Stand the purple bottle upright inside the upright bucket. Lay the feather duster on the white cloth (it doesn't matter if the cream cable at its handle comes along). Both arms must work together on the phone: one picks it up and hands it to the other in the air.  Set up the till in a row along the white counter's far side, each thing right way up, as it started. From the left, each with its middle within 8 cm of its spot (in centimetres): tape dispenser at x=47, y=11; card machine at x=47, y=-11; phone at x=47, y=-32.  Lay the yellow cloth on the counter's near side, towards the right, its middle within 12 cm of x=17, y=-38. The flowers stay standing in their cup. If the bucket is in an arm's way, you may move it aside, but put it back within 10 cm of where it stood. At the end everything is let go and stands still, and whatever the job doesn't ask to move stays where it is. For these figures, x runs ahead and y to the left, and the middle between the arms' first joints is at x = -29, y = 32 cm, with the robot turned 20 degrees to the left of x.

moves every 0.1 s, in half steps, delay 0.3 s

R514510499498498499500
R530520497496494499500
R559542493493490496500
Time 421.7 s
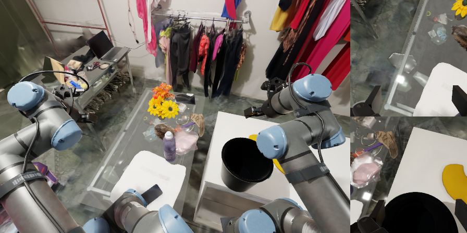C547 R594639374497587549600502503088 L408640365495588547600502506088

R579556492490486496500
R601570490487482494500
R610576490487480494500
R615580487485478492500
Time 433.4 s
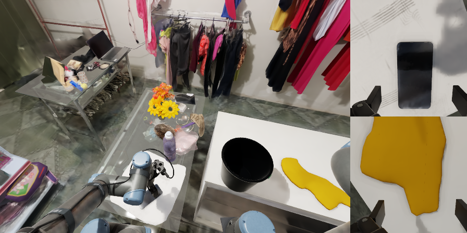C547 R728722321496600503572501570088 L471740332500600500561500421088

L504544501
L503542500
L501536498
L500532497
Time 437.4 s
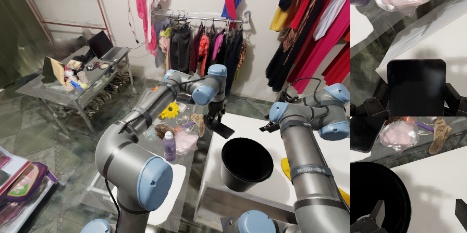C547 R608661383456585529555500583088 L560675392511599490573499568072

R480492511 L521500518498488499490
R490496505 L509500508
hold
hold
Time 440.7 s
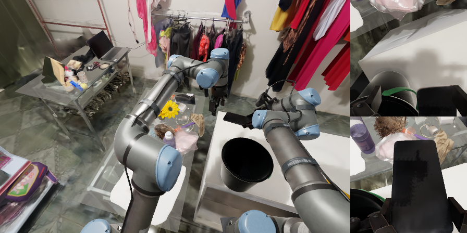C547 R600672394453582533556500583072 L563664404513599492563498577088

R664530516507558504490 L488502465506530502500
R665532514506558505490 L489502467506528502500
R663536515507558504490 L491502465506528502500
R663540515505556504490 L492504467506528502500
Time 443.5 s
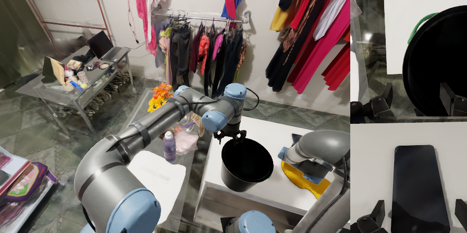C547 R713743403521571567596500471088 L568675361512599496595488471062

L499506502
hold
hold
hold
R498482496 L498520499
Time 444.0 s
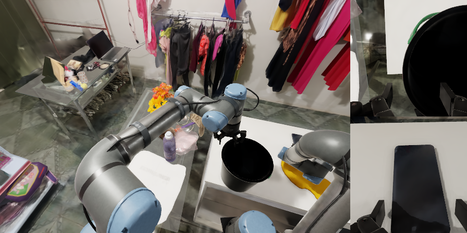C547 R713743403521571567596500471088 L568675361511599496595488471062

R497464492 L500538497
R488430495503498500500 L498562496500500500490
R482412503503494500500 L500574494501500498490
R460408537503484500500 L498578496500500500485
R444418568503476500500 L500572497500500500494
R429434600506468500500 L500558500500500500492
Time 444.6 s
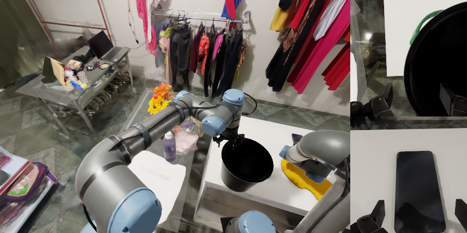C547 R712735402520571568596500471088 L568683361511599496595488471058

R427442608507466498500 L498548499
R429452605507468498500 L500526500500500500460
R436458595504472498500 L501510498500500500460
R455470567503480500500 L500500500500500500460
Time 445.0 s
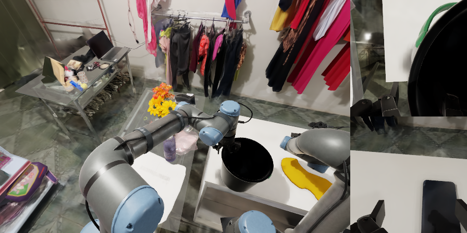C547 R702722415509569572599501486088 L568696360511599496595488471046

R466480548503486500500 L500498500500500500473
R484492521502494501500 L500498500500500500489
R492496509 L500498500500500500495
L500498500500500500495
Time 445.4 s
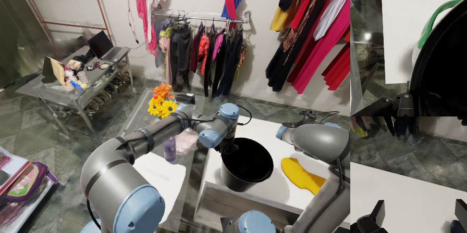C547 R692715430498567574600500503088 L568698360511599496595488471008

L500498500500500500495
hold
hold
R484498510500496500500 L491482498
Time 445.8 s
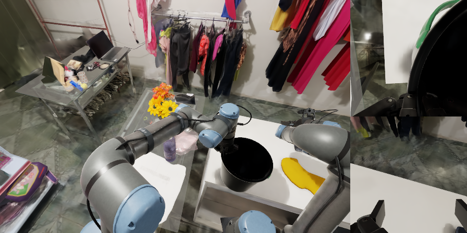C547 R690714432496567574600500505088 L568698360511599496595488471005

R467496519500494500500 L483466496
R432494541501488498500 L450456488
R410492557501486498500 L425458480
R380492576503482500500 L389474469
R367490583502480501500 L374488465
R357488590502476501500 L363498465
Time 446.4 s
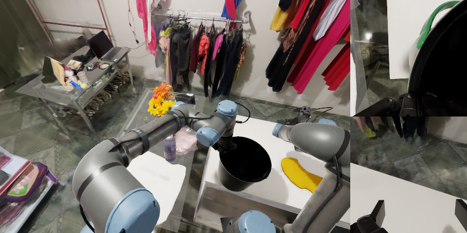C547 R683714437493567574600500510088 L562693359511599496595488471005

R359490589500476500500 L365496467
R359494589502476501500 L363496471
R356498589503478500500 L362498472
R356504589502478501500 L361500477
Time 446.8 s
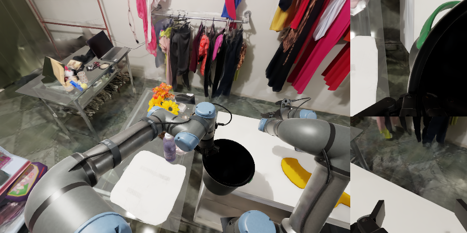C547 R658712452482566573597500523088 L539690352511599496595488471005

R356508589502476501500 L362502478
R359514589502476501500 L363500481
R359520589503476500500 L361502482
R365524584502478501500 L371502486
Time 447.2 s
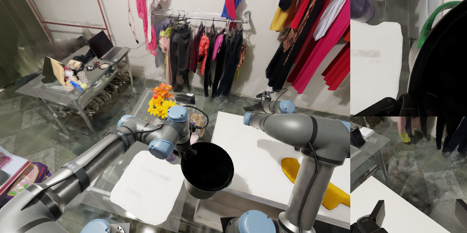C547 R632711469472565571593500537088 L513690348511599496595488471005

R374528581502478501500 L381502487
R376532578502478501500 L414502492
R376536578502478501500 L439502494
R378542576502478501500 L473502498
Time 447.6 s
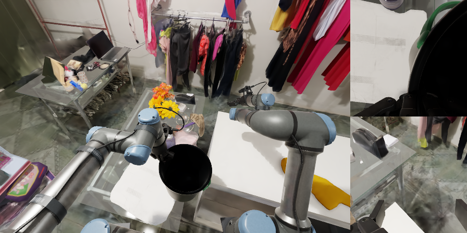C547 R607714485461564566586500551088 L489690345511599496595488471005

R382544575503478503500 L489500498
R383550573503478503500
R383552576503478503500
R393552568502480501500
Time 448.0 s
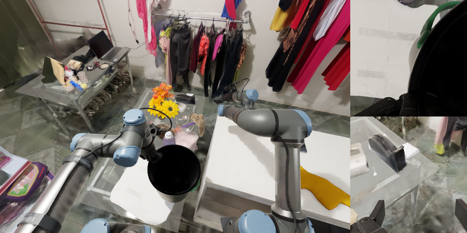C547 R584721499451562561578500562088 L478690344511599496595488471005

R404548562502482501500
R431536543500486500500
R450526530500490500500
R478514513
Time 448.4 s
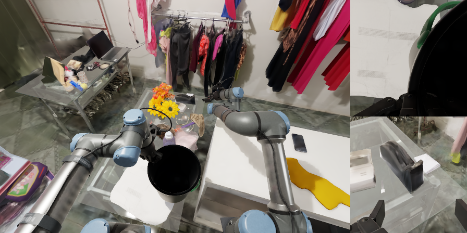C547 R564729513443561555569500572088 L478690344511599496595488471005

R490508505
hold
hold
hold
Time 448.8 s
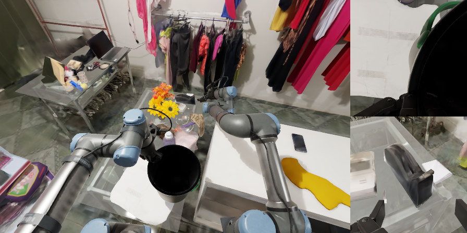C547 R556733518440560552565500576088 L478690344511599496595488471005

R489514512
R482528524
R465550543500498500488
R457562553500498500488
R455560551500498500485
R462550541
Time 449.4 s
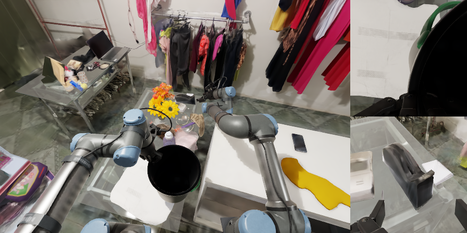C547 R554736521439560552565500576088 L478690344511599496595488471005

R467542532
R467538529
R470534525
R473528522
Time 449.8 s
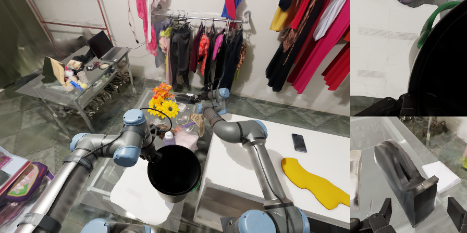C547 R546746529439560551564500577072 L478690344511599496595488471005

R485518511
R492508503
R498500499500500500460
R499492502500500500460
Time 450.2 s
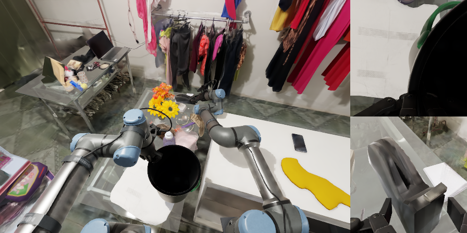C547 R541752534439560551564500577072 L478690344511599496595488471005

R499492502500500500460
R499494502500498500460
R499494502502498501460
R497496500502500501460
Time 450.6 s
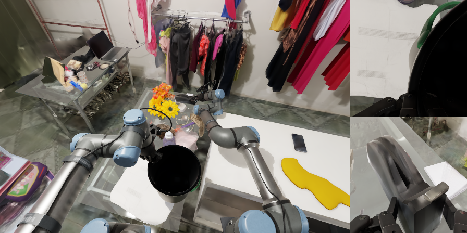C547 R541753534439561551564500577058 L478690344511599496595488471005

R500500500500500500460
R500498500500500500460
R500496500500500500460
hold
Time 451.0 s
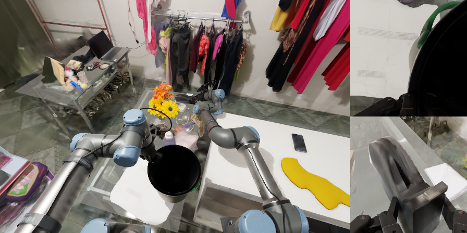C547 R541752534438560551564500577056 L478690344511599496595488471005

hold
hold
hold
hold
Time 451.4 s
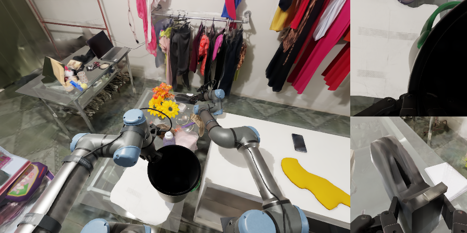C547 R541752534438560551564501577055 L478690344511599496595488471005

hold
R500488500
R501480498500502500490
R501482493500510500490
R501492487500516500490
R499498483500520500490
R500498482500520500490
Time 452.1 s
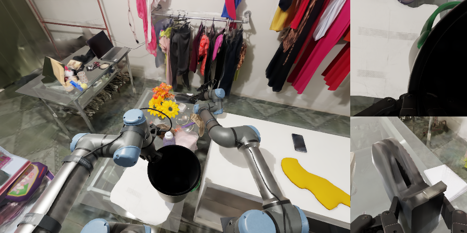C547 R541750534439560552565500576054 L478690344511599496595488471005

R501498480500520500490
R501500480500520500490
R501500480500520500490
R500500482500522500490
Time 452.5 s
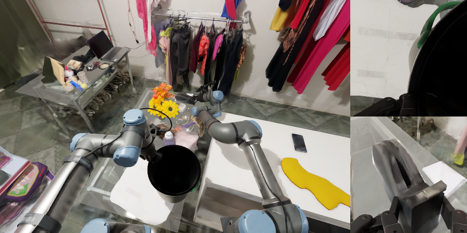C547 R541749531446560559574500568054 L478690344511599496595488471005

R501500480500522500490
R500500482500522500490
R503500481500520500490
R502500483500518500490
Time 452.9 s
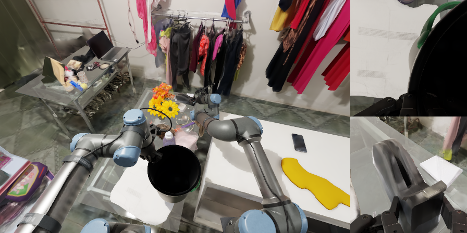C547 R541749527454560565582500557054 L478690344511599496595488471005

R502506486500514500490
R499512489500508500490
R501512493500504500525
R503508497500502500525
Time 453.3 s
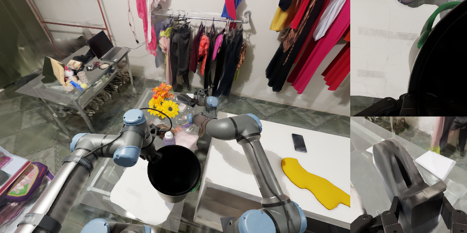C547 R542750524463560571588500547053 L478690344511599496595488471005

R501506498500500500526
R500504500500500500519
R500506500499500502505
R501506498
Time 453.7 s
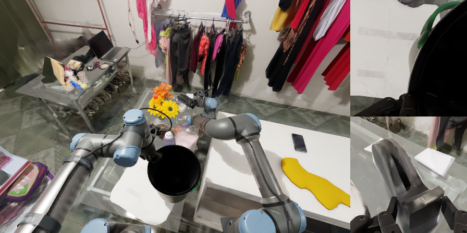C547 R542751523465560572590500544066 L478690344511599496595488471005

R500506497
R500506497
hold
hold
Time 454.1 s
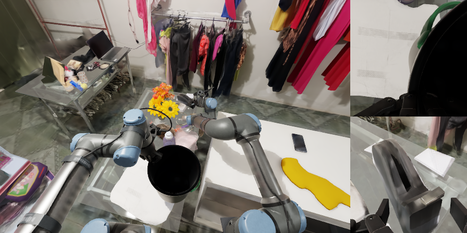C547 R542751523464560572590500544078 L478690344511599496595488471005

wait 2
R493500505498490499500
R485498511497482497500
R478496516495474496500
R474496517494472495500
R474496517494468495500
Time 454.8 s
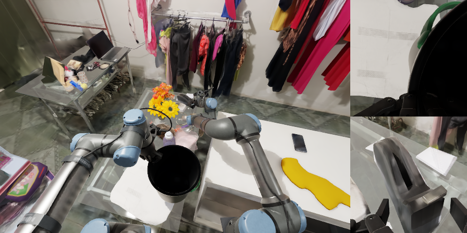C547 R541751523462561570588500547078 L478690344511599496595488471005

R474496520494466495500
R476496519494466495500
R473496519494468495500
R477498514495474496500
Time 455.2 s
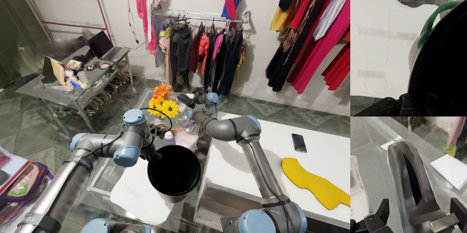C547 R536750526452564560578500563078 L478690344511599496595488471005

R481498513497478497500
R492498506498488499460
R500498503498494499460
R503498500498500499460
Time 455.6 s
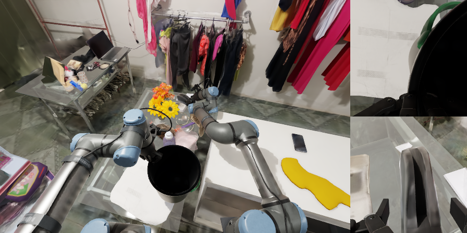C547 R531750529443567547564500577078 L478690344511599496595488471005

R502494501500500500460
R500498500500500500460
R500498500500500500460
R500498500500500500460
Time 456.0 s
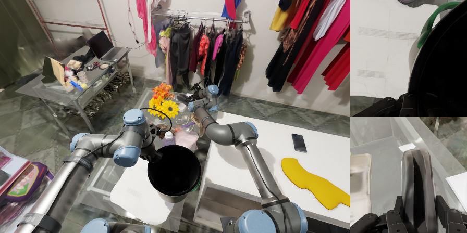C547 R531749530442568545561500579045 L478690344511599496595488471005

hold
R500486500
R500474500
R505456497
R510442495
R512448492
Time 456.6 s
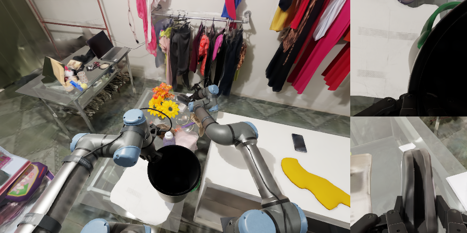C547 R531749530442568544561501579045 L478690344511599496595488471005

R514458493
R508478497
R503484500
R500492503
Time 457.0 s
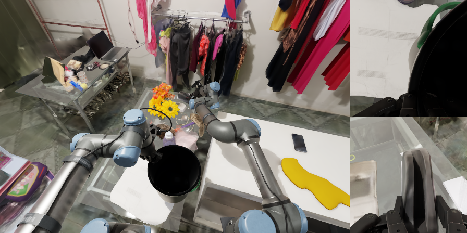C547 R532742528442569544561501579045 L478690344511599496595488471005

R500492503
R500492503
R500494500
R500494500
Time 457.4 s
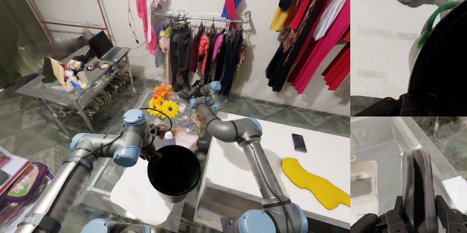C547 R533740528442569544561501579045 L478690344511599496595488471005

R500494500
R500496500
hold
hold
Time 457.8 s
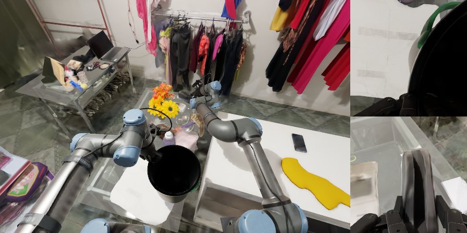C547 R533740528442568544561500579045 L478690344511599496595488471005

hold
hold
R507486495
R514470491
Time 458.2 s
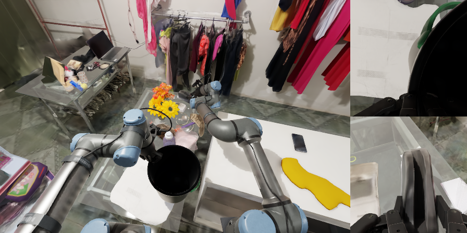C547 R533739528442568545561500579045 L478690344511599496595488471005

R530442478
R540424469500502500490
R562422450500512500490
R575430438500520500490
R598458418500534500490
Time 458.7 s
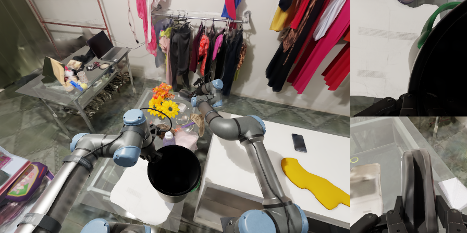C547 R536733525442568545561500579045 L478690344511599496595488471005

R610474410500540500490
R618490401500548500490
R617490403500548500490
R615494399500548500490
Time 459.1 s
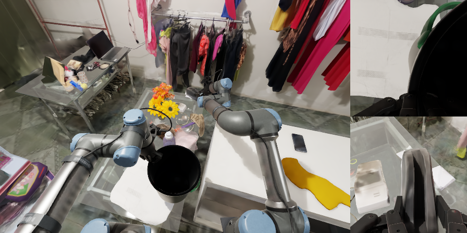C547 R551722513449568553572500569045 L478690344511599496595488471005

R614496397500548500490
R609498393501550498490
R605500392501552498490
R599504390500552500490
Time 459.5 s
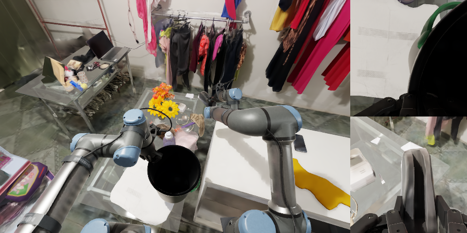C547 R572720494467568565590501544045 L478690344511599496595488471005

R592506389500550500490
R584508385500550500490
R581510383500550500490
R571512395500546500490
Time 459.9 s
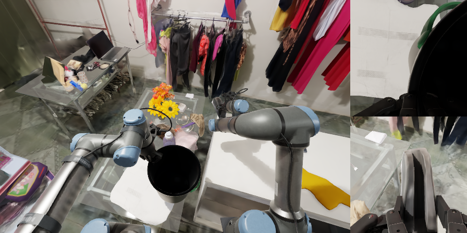C547 R592720474490568573599500513045 L478690344511599496595488471005

R562516405500540500490
R542520433500528500490
R532526451500518500490
R519532472500510500490
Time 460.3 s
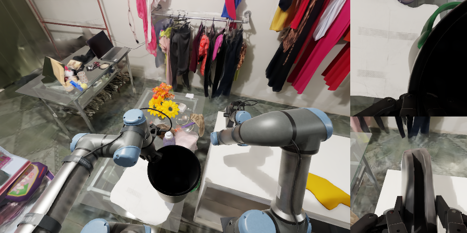C547 R606722454513568572598500482045 L478690344511599496595488471005

R517540475498506499490
R513538482
R510536485
R507524492500500500540
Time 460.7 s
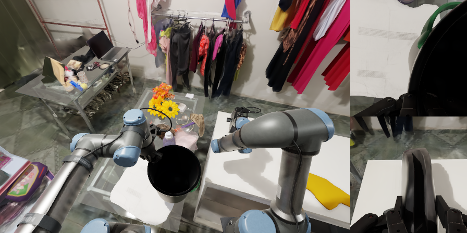C547 R612726445521568570596501471045 L478690344511599496595488471005

R503514497500500500540
R501506498500500500540
R501508498498500499535
R500508497497500500522
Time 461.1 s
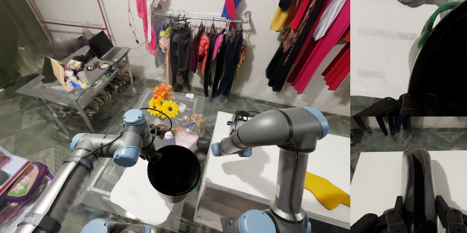C547 R613731443521568570596500471049 L478690344511599496595488471005

R501506498497500500508
R501504498
hold
hold
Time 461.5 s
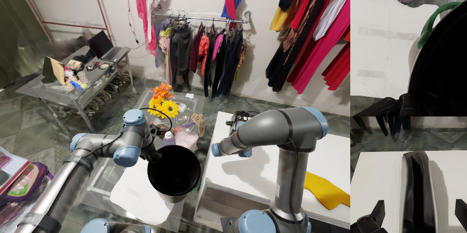C547 R613732443521568570596500471088 L478690344511599496595488471005

hold
hold
R498484493
R495466488
